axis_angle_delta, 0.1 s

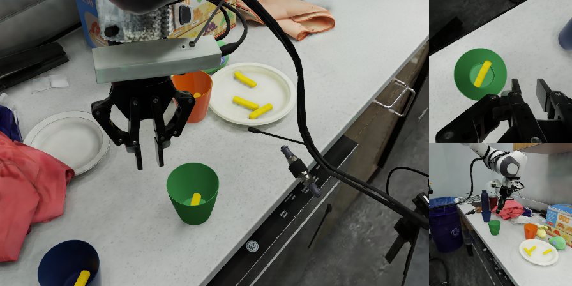R 601 149 134, -20 33 -92, 70 71 10, 25. Camera 338 438 612, 31 -57 -76, -88 -48 0

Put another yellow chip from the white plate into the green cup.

position: -3.1 -8.9 -0.1; rotation: -0.56 -0.48 0.67 20.2; gripper: 2.4
